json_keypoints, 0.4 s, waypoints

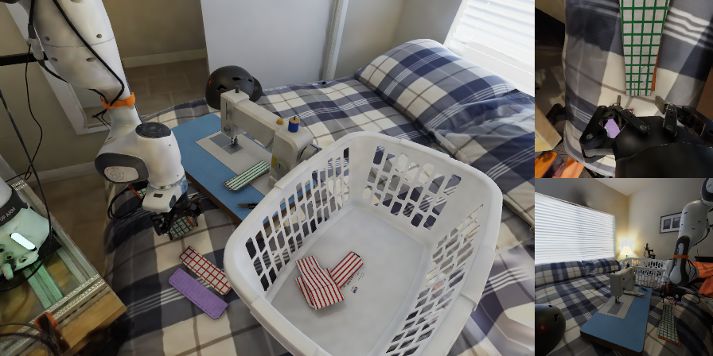R 307 -220 35, -4 -6 -100, 98 -19 -3, 73. Camera 91 -713 732, 55 45 -70, 65 -76 2
{"arm": {"points": [311.7, -213.4, 154.7, 261.2, -211.6, 36.4, 352.7, -229.2, 33.7]}}

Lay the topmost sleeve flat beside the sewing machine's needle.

{"arm": {"points": [312.6, -216.2, 141.9, 262.5, -214.8, 23.2, 354.7, -231.2, 21.1]}}
